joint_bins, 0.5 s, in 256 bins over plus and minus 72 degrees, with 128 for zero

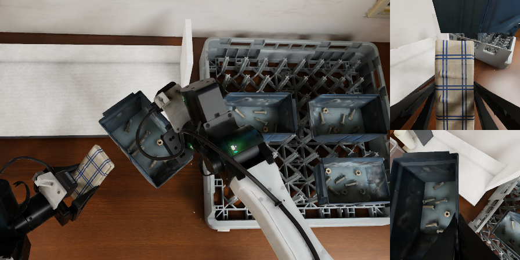R joints 25 102 96 -52 -11 -10, 396 -25 240, 39 40 -83, 64 -77 -7, 3. L joints 9 80 24 20 52 30, 318 159 136, 60 -72 -35, -76 -65 1, 61. Camera 150 9 953, 32 -11 -94, -4 -99 10

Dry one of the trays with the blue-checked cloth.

128 128 128 128 128 128 0 112 159 152 145 115 116 127
